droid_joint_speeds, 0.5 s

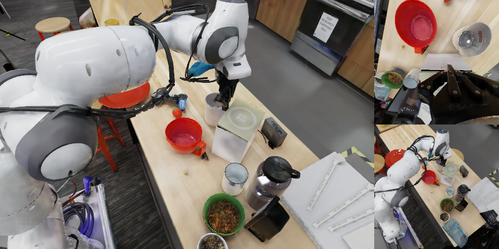R joints 3 11 14 -91 -9 103 76, 612 143 169, 3 -9 -100, 85 53 -3, 0. Camera 250 -289 697, 29 60 -75, 90 -44 0

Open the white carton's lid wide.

[0.10, -0.04, 0.01, -0.11, -0.46, 0.07, 0.27, 1.00]
